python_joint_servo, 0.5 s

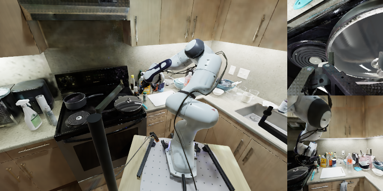R joints -34 42 61 -125 -23 160 -53, 526 347 197, 6 50 -87, -100 1 -6, 69. Camera -523 156 811, 85 12 -52, 13 -99 0
arm.servo_j([-0.597, 0.732, 1.069, -2.176, -0.402, 2.793, -0.931])
arm.gripper.move(0.069)

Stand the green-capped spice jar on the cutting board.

arm.servo_j([-0.582, 0.713, 0.925, -2.237, -0.311, 3.146, -0.732])
arm.gripper.move(0.068)
